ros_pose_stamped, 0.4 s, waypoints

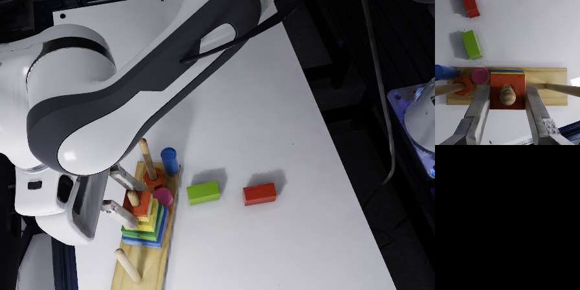R 642 79 138, -36 13 -92, 33 94 1, 40. Camera 575 371 815, -12 -47 -87, -97 24 0
pose: {position: {x: 0.6419, y: 0.0793, z: 0.1384}, orientation: {x: -0.163, y: -0.967, z: -0.035, w: 0.192}}
gripper: {position: 0.0399}

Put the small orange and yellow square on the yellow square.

pose: {position: {x: 0.6449, y: 0.0783, z: 0.1287}, orientation: {x: -0.168, y: -0.965, z: -0.034, w: 0.198}}
gripper: {position: 0.0000}
